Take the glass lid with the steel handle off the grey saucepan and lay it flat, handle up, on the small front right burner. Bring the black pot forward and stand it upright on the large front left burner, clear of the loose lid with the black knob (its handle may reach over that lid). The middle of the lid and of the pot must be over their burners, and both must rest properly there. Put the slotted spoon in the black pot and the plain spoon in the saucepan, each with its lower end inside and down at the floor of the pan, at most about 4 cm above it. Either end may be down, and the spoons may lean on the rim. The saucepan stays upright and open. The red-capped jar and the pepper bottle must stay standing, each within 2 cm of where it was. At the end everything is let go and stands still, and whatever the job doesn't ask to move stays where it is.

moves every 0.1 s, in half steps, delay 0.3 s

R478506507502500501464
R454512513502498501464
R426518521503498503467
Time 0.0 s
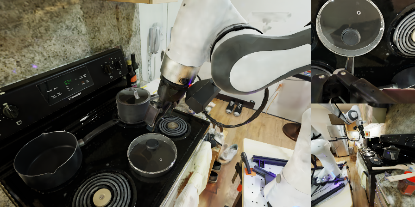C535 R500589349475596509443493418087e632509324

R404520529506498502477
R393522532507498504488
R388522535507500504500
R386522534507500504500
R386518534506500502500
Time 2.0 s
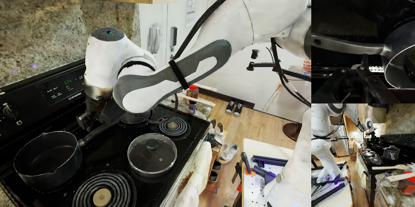C535 R438606366467593518448498414053e578522346

R445502521506502500500
R452502519
R457500519506502500500
R464500517506502500500
R469500515506502500500
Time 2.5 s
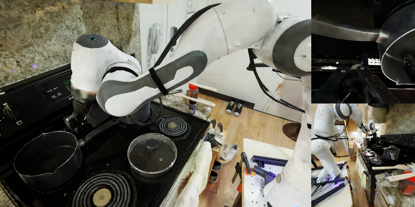C535 R429608368465592518449498414053e570529348

R471500515506502500500
R474500515505502497500
R476498516505502497500
R481496516505502497500
R485496514
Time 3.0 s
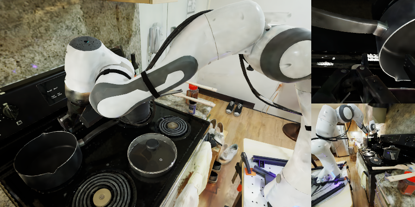C535 R425609369464592519449498414053e566532349

R491496511
R494494510
R497494510
R497494510
R496494507
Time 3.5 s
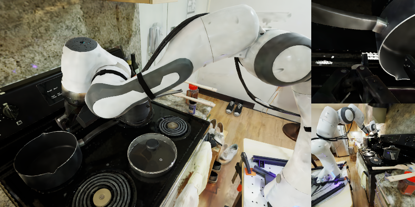C535 R423610370465592519449498414053e564534349

R496498505
hold
hold
hold
hold
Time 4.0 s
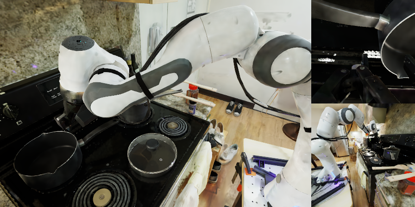C535 R422609371466592521448501414053e563535349

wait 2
R495518503
R484538507
R472564511
R463578513
R457580513
R460556510499498507500
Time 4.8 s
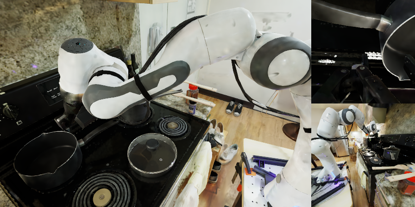C535 R422614372468592522448502415053e561538349

R461544509499498507500
R464534508499498507500
R466528505499498507500
R469526505499498507500
R472524505499498507500
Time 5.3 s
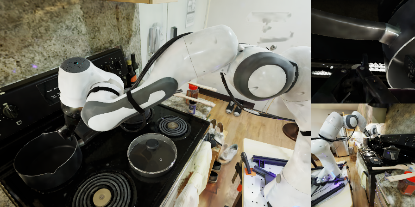C535 R418625374469592521448502415053e556544351

R475520505499498507500
R475516505499498507500
R475516505500498506500
R476514503502498507500
R479512503500498506500
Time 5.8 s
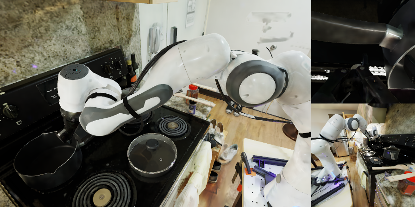C535 R416630374468592521447501415053e554549351

R482508503500498506500
R485502503499498507500
R486500504499498507500
R487498502500498506500
R489498501500498506500
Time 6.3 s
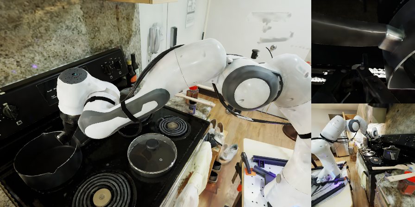C535 R414632375468592521447502415053e552551351

R492500501
R494502500
hold
hold
hold
